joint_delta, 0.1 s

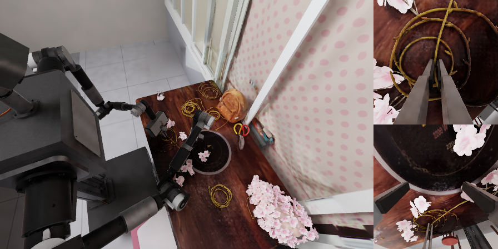R joints 149 -100 -120 -54 24 110 70, 527 -59 74, -2 2 -100, -60 -80 0, 82. L joints -91 -95 145 -114 2 99 -2, 380 79 20, 21 -28 -94, -79 -61 1, 5. Camera 315 -433 971, 21 48 -85, 92 -40 0

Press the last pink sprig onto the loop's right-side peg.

R486538521475490507387501 L498501498501501499500495
